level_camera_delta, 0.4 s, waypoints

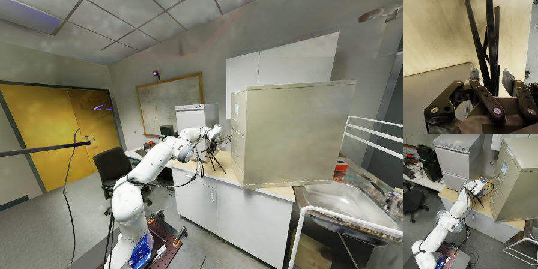R 68 489 1111, -24 91 33, -73 5 -68, 40. Camera 658, -1 24 97, 100 6 0

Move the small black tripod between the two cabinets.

R505498499499500498536
